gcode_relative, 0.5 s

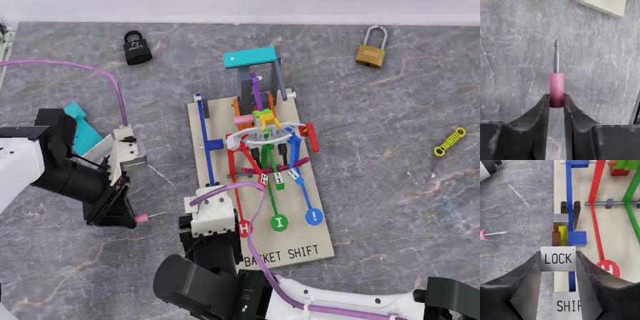R 242 65 124, 91 16 -38, 17 -99 -2, 33. L 267 208 68, -7 -72 -69, -86 -31 40, 13. Camera 5 6 868, 42 1 -91, 0 -100 -1

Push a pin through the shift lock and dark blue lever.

T1 G91 G1 X-0.2 Y-0.3 Z-0.8 A-0.2 B0.1 C0.0 S0.0
T2 G91 G1 X10.2 Y-20.8 Z1.0 A-2.0 B1.1 C-3.3 S0.0
